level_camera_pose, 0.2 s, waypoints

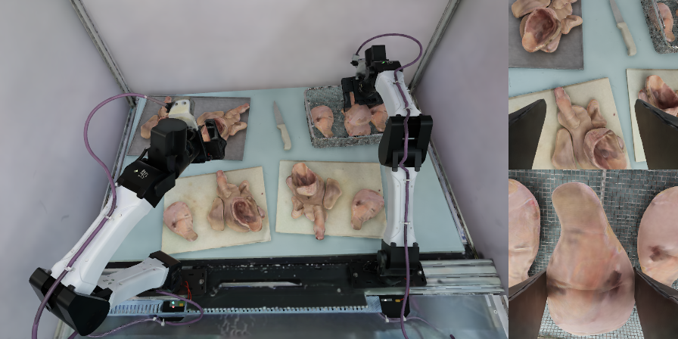R 315 842 774, -9 87 48, 99 3 13, 78. L -162 643 488, 23 44 87, 96 -23 -14, 83. Camera 931, -5 85 53, 100 6 0
R579710444491587548599503513078 L459661372523544587596477486083

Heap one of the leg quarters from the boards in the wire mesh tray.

R580710445495586551600500509053
